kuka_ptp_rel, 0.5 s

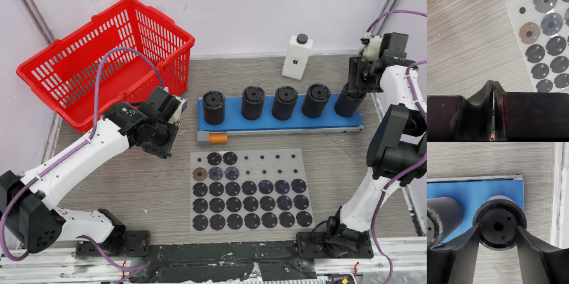R joints -16 105 86 -33 -10 -13, 449 -413 147, 62 0 -78, 0 -100 0, 45. L joints -38 73 64 -58 -8 -16, 212 156 169, 39 -14 -91, -35 -94 0, 0. Camera -201 4 945, 50 3 -87, 1 -100 -2

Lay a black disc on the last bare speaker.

R: PTP_REL {A1 0.01, A2 0.16, A3 0.31, A4 -0.35, A5 -0.05, A6 -0.07}
R: GRIP(60.1)
